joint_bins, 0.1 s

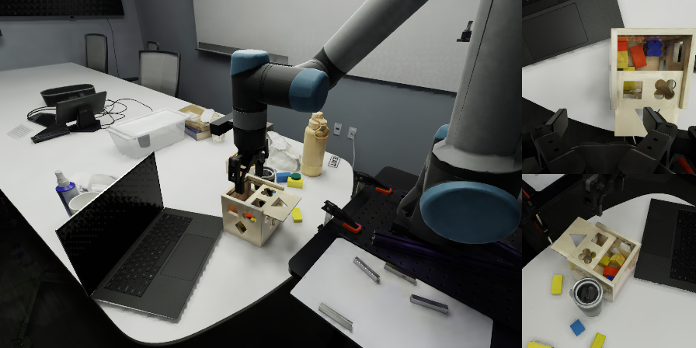R joints -171 -82 131 -139 -90 -1, 388 199 232, 0 1 -100, 17 -99 -1, 85. Camera 15 612 613, 53 -65 -54, -77 -64 2

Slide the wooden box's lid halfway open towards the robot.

128 128 128 128 128 128 255
